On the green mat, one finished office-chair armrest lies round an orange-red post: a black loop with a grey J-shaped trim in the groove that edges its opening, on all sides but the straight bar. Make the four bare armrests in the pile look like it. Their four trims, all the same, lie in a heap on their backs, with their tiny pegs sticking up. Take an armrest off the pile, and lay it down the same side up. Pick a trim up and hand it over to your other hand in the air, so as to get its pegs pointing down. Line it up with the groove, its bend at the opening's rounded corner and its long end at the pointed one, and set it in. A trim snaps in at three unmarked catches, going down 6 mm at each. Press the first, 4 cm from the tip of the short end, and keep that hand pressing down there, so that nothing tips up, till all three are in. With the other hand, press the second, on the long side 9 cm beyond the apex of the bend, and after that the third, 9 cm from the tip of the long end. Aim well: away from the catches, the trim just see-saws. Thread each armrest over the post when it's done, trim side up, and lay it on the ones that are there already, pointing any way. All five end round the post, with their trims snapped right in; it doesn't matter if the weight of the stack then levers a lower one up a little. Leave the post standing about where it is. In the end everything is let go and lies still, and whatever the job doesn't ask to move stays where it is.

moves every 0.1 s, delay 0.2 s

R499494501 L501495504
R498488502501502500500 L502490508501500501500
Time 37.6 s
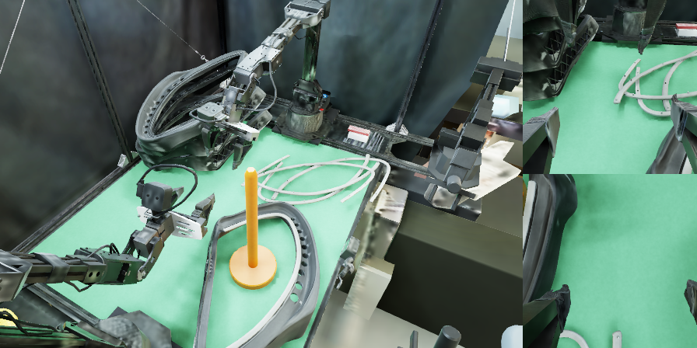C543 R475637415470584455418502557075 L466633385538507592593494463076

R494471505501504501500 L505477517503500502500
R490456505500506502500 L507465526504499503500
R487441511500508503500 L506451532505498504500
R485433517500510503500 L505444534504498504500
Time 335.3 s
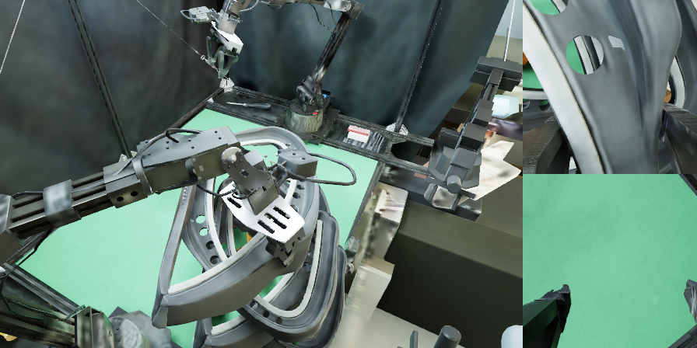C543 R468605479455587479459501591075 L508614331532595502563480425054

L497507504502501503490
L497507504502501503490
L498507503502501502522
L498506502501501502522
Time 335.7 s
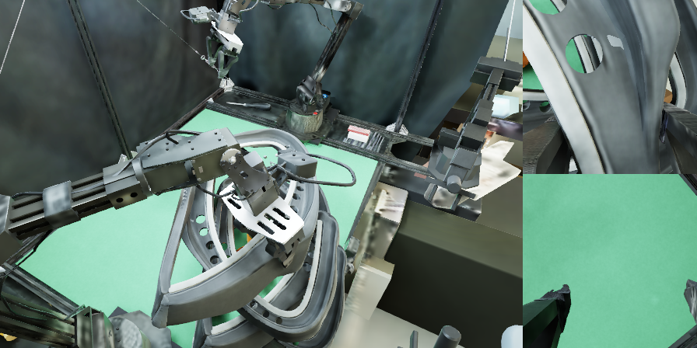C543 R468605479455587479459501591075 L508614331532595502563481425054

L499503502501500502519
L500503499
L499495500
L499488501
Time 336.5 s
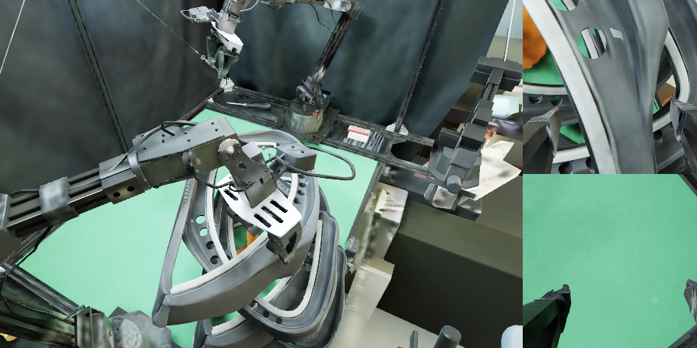C543 R468605479455587479459501591075 L506607332530595504562484424074

L489448503503498497500
L484446505506496496500
L476446510509495495500
L469447515511494493500
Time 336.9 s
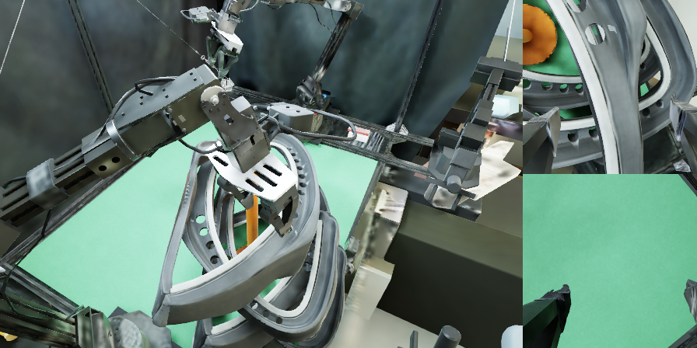C543 R468605479455587479459501591075 L503590334532594508563485424074

L465450523513493493500
L464451527514493493500
L465453529514493493500
L465453529514492493500
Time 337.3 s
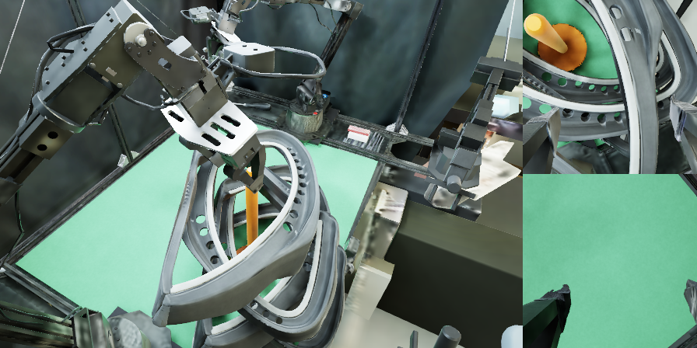C543 R468605479455587479459501591075 L489569341540588527568492427074

L469458526512493494500
L473463523511494495500
L481474518508495496500
L488482513505496497500
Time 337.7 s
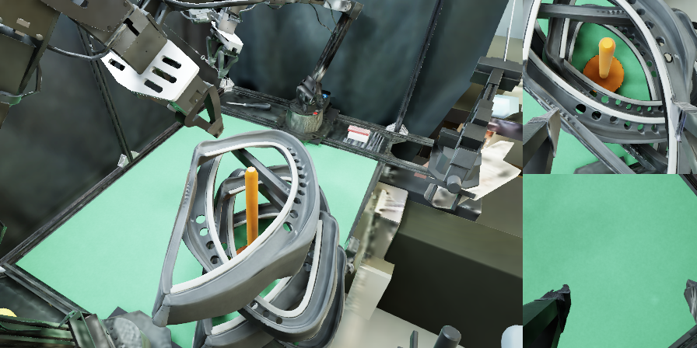C543 R468605479455587479459501591075 L479556349543580543572498431074

L497492507
L501498504
L504502503
L504502503
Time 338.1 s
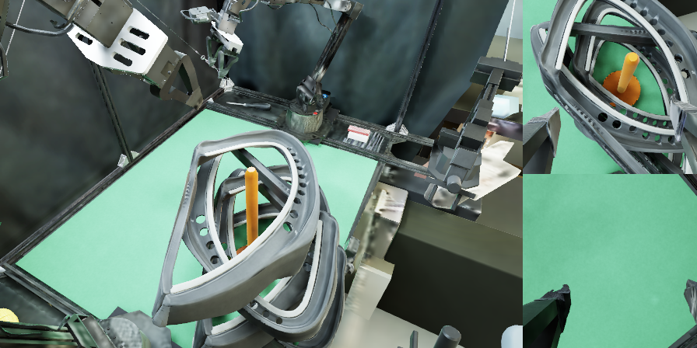C543 R468605479455587479459501591075 L475551351544576549575500433074

L503502503
L503502503
L503502502
L502502501
L502501501
hold
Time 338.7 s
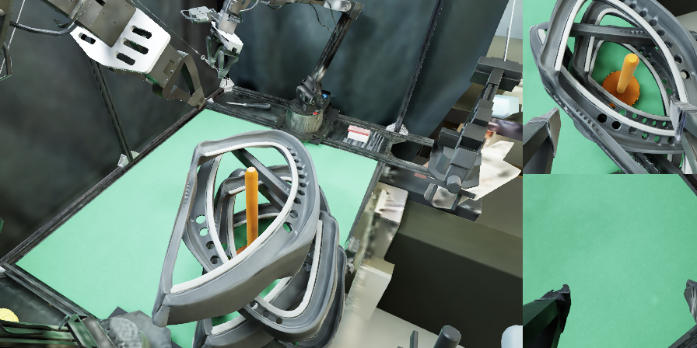C543 R468605479455587479459501591075 L475551352544576548574500433074

hold
hold
hold
hold
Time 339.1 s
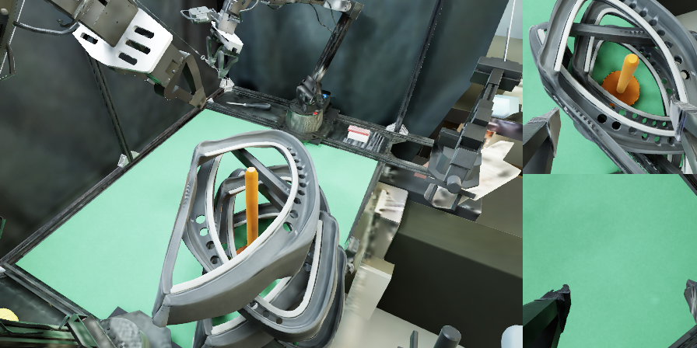C543 R468605479455587479459501591075 L476551352543576548574500433074

hold
hold
hold
hold
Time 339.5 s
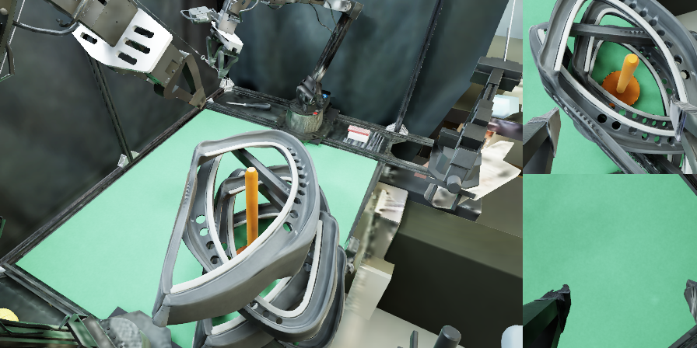C543 R468605479455587479459501591075 L476551352543576548574500433074

hold
hold
hold
hold
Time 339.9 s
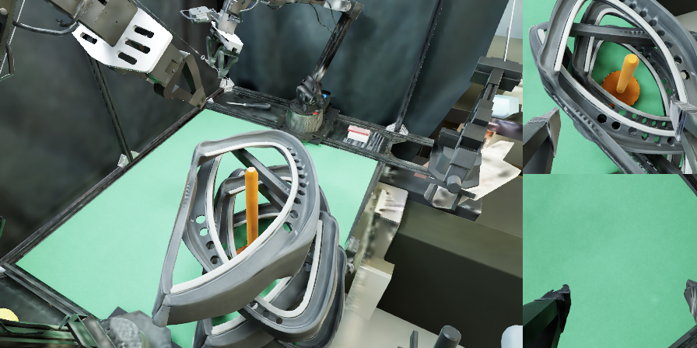C543 R468605479455587479459501591075 L476551352544576548575499433074

hold
hold
hold
hold
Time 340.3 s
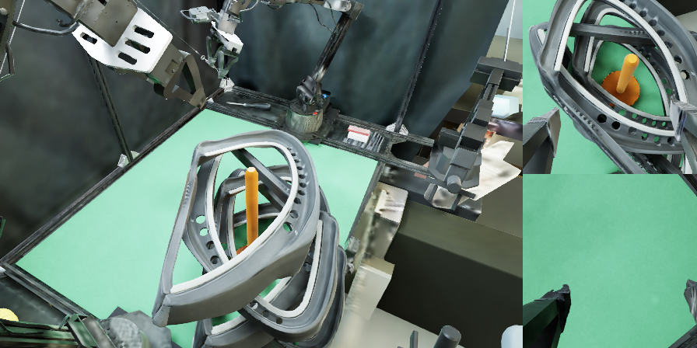C543 R468605479455587479459501591075 L476551352544576548575499433074

done
